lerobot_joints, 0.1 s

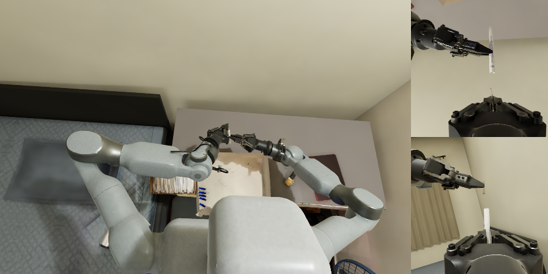R joints -18 31 -51 82 86 28 -59, 464 -62 292, 21 97 15, 96 -17 -23, 9. L joints -33 -53 76 -130 63 11 62, 479 -39 385, 75 -41 -52, 33 91 -24, 4. Camera 68 44 1289, 36 1 -93, 4 -100 1
{"right_j1.pos": -18.4, "right_j2.pos": 31.3, "right_j3.pos": -50.6, "right_j4.pos": 81.8, "right_j5.pos": 86.1, "right_j6.pos": 28.0, "right_j7.pos": -58.5, "right_grip.pos": 10, "left_j1.pos": -33.4, "left_j2.pos": -52.9, "left_j3.pos": 76.2, "left_j4.pos": -129.7, "left_j5.pos": 63.4, "left_j6.pos": 10.7, "left_j7.pos": 62.0, "left_grip.pos": 4}

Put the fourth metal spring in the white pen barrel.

{"right_j1.pos": -18.4, "right_j2.pos": 30.7, "right_j3.pos": -50.4, "right_j4.pos": 83.0, "right_j5.pos": 86.5, "right_j6.pos": 28.1, "right_j7.pos": -57.6, "right_grip.pos": 0, "left_j1.pos": -32.6, "left_j2.pos": -53.1, "left_j3.pos": 76.0, "left_j4.pos": -129.1, "left_j5.pos": 64.4, "left_j6.pos": 10.7, "left_j7.pos": 62.0, "left_grip.pos": 0}
